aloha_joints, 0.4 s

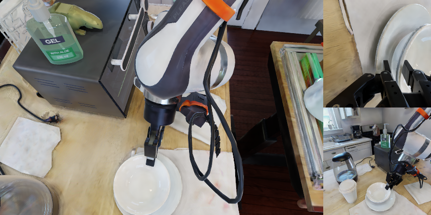R joints -9 27 23 -127 66 151 -39, 538 220 39, 11 63 -77, 14 75 64, 25. Camera 509 346 574, 2 -46 -89, -100 -7 1
[-0.161, 0.474, 0.408, -2.218, 1.155, 2.630, -0.675, 0.29]

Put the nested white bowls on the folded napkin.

[-0.152, 0.483, 0.405, -2.202, 1.153, 2.634, -0.671, 0.00]
